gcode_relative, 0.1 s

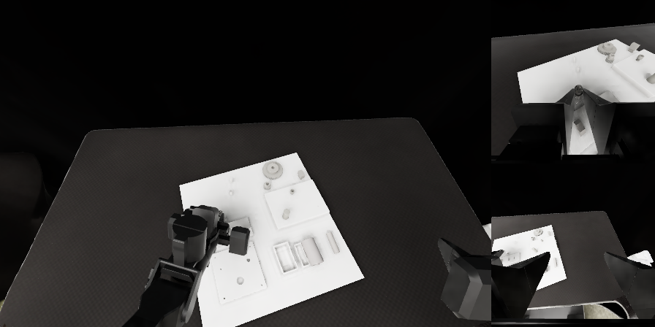R 351 -253 282, 76 0 -65, -2 -100 -2, 86. L 469 142 52, 80 -17 -58, -19 -98 2, 10. Camera 273 48 605, 55 5 -84, 3 -100 -3

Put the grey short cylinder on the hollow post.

T1 G91 G1 X0.0 Y0.0 Z0.0 A0.0 B0.0 C0.0 S86.0
T2 G91 G1 X1.0 Y-0.2 Z0.1 A0.2 B-0.7 C-0.2 S0.0
